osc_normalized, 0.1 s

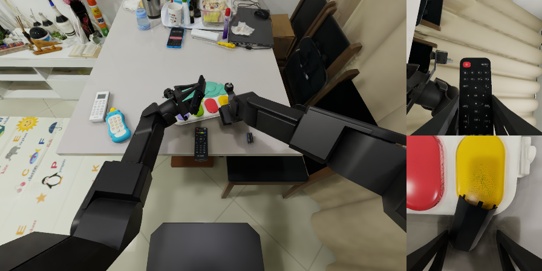R 642 -89 20, 34 11 -94, 32 -95 0, 60. L 631 35 181, 46 -84 28, 16 39 91, 39. Base. Camera 219 25 611, 50 -1 -87, 0 -100 1

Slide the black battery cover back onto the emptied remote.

[0.008, -0.001, 0.007, 0.000, 0.000, 0.000, -0.24, 0.000, 0.000, 0.000, 0.000, 0.000, 0.000, 1.00, 0.000, 0.000, 0.000]
